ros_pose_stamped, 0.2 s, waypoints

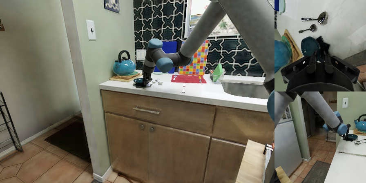R 742 -157 44, 48 -23 -85, -76 37 -53, 22. Camera 137 523 285, 67 -66 -33, -71 -70 -3
pose: {position: {x: 0.7419, y: -0.1571, z: 0.0442}, orientation: {x: -0.510, y: 0.815, z: -0.232, w: 0.148}}
gripper: {position: 0.0219}

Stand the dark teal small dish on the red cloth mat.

pose: {position: {x: 0.7453, y: -0.1585, z: 0.0387}, orientation: {x: -0.510, y: 0.815, z: -0.232, w: 0.148}}
gripper: {position: 0.0220}
